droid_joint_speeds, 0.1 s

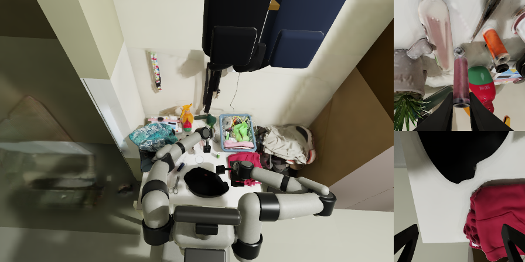R joints -55 72 -75 -142 -6 58 -58, 301 -181 148, -1 0 -100, 100 -2 -1, 89. L joints -52 2 -57 -58 -81 -25 -71, 597 1 100, 47 30 -83, -24 95 21, 17. Camera -140 40 1215, 57 -1 -82, 2 -100 3

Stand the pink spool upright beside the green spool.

[0.00, 0.00, 0.00, 0.00, 0.00, 0.00, 0.00, 0.01, 0.07, 0.05, -0.11, -0.25, 0.07, 0.09, -0.12, 0.97]
